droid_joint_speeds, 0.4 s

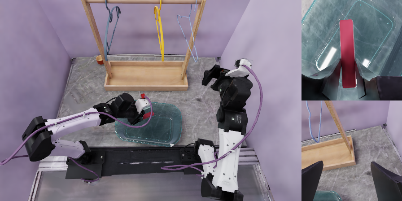R joints -13 40 64 -31 -6 13, 253 -331 393, 99 -10 -11, -13 -97 -22, 87. L joints -55 74 47 -16 10 7, 180 7 133, 27 -69 -67, -92 -39 3, 26. Camera -195 -33 940, 51 -2 -86, -3 -100 1

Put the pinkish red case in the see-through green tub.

[0.00, 0.00, 0.00, 0.00, 0.00, 0.00, 0.00, -0.26, 0.28, -0.03, 0.31, -0.15, -0.11, 1.00]
